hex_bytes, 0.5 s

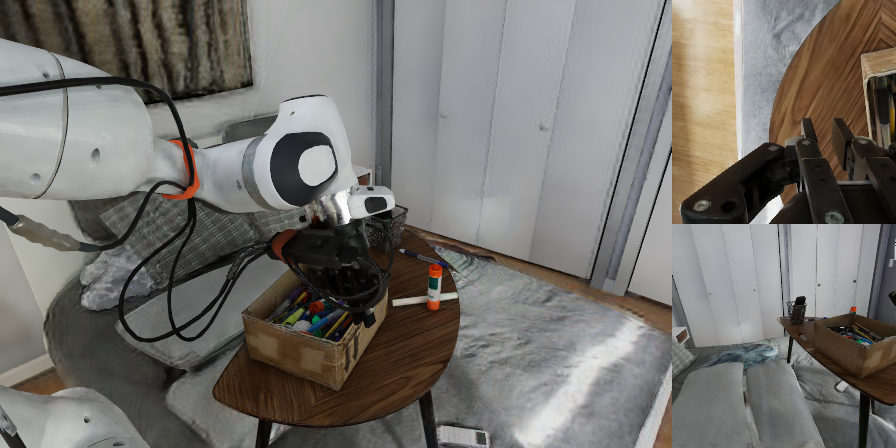R 22 437 525, 20 97 -16, -74 26 63, 19. Camera 590, -2 45 89, 100 5 0

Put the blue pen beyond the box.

5EBCF181783587B76BC7B
